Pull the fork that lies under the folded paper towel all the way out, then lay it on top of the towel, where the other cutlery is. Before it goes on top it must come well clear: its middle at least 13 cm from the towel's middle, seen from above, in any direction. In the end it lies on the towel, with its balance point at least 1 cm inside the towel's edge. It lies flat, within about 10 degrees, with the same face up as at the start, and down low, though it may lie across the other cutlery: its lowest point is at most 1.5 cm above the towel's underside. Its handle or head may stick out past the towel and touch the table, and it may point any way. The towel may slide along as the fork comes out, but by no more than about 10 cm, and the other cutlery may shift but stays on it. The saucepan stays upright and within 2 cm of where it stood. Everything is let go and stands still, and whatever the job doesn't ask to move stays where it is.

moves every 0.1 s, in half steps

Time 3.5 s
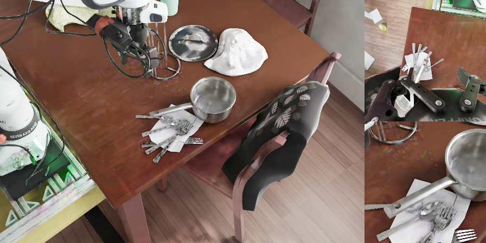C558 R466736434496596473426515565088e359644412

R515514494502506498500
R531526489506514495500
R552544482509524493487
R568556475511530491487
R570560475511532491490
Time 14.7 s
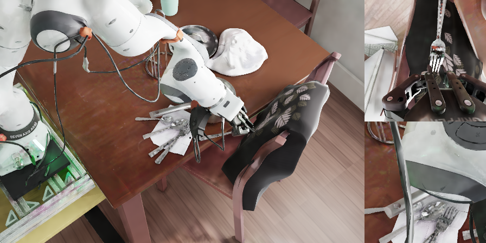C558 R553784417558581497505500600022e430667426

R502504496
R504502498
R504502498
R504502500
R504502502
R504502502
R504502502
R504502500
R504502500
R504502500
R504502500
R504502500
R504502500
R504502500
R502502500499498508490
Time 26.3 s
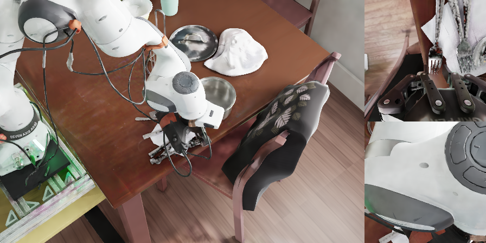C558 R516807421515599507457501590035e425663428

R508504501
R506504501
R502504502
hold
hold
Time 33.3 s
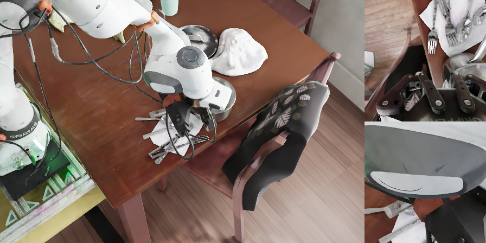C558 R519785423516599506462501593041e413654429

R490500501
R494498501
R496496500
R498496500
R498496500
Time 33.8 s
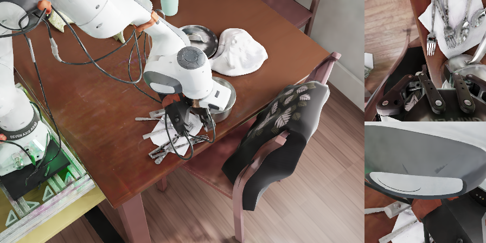C558 R518785423514599506462500592041e413654429

hold
hold
hold
hold
hold
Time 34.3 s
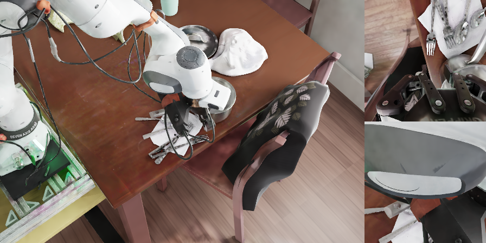C558 R518785423514599506462500592041e413654429

hold
hold
hold
hold
hold
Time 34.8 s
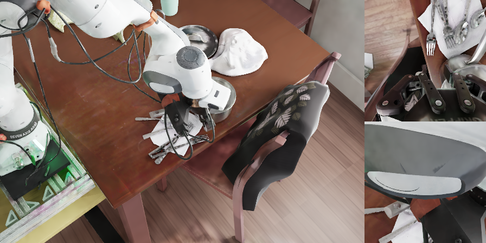C558 R518785423514599506462500592041e413654429

hold
hold
hold
hold
hold
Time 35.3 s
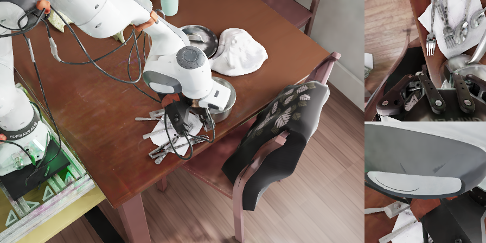C558 R518785423514599506462500592041e413654429

done
